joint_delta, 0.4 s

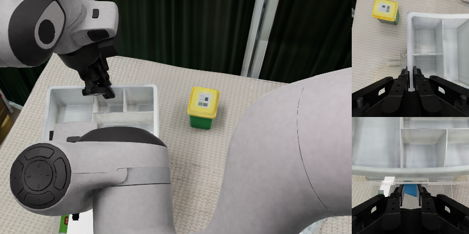R joints -24 21 87 -136 -62 136 48, 288 209 183, 38 9 -92, 25 -97 1, 24. L joints -53 -22 57 -141 5 132 29, 466 243 237, 7 -24 -97, -97 -25 -1, 5. Camera 10 -2 869, 55 13 -82, 22 -97 0

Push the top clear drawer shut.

R543517448528490493485501 L501499499498500499498495
